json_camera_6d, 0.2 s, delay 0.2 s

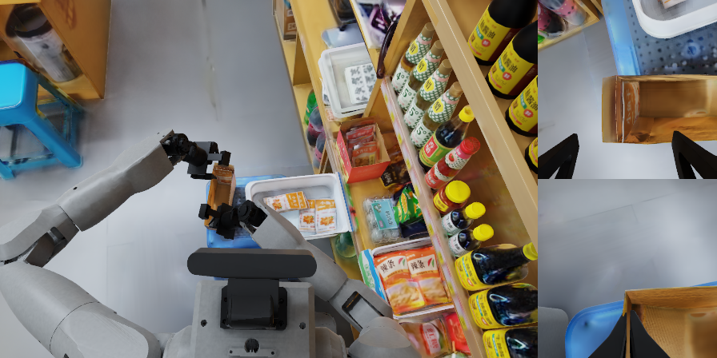R -187 154 1287, -67 25 70, 13 -89 44, 3. L -173 -41 1248, 41 26 87, -16 96 -21, 71. Camera 1287, -2 -42 -91
{"right": {"position": [-0.187, 0.154, 1.287], "rotation": [-0.728, -0.391, -0.564, 0.134, -0.887, 0.442], "gripper": 0.003}, "left": {"position": [-0.173, -0.041, 1.248], "rotation": [0.897, 0.049, -0.439, -0.157, 0.965, -0.212], "gripper": 0.071}}

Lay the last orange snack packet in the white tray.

{"right": {"position": [-0.187, 0.154, 1.287], "rotation": [-0.728, -0.392, -0.563, 0.136, -0.887, 0.442], "gripper": 0.000}, "left": {"position": [-0.173, -0.039, 1.259], "rotation": [0.902, 0.027, -0.430, -0.132, 0.967, -0.217], "gripper": 0.028}}
